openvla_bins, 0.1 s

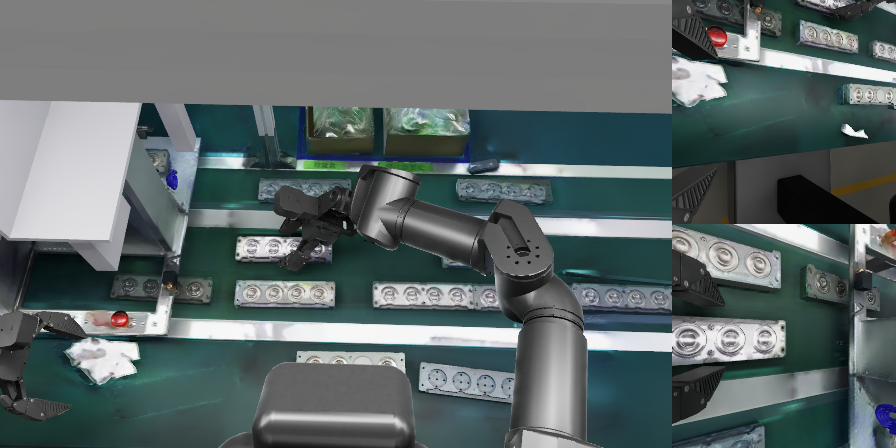R -110 50 1237, -56 37 74, 1 -89 46, 68. L -423 250 980, 50 40 76, -4 89 -45, 108. Camera 1155, -1 -45 -90

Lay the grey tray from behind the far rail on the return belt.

138 130 117 128 132 128 184 128 128 128 128 128 128 255
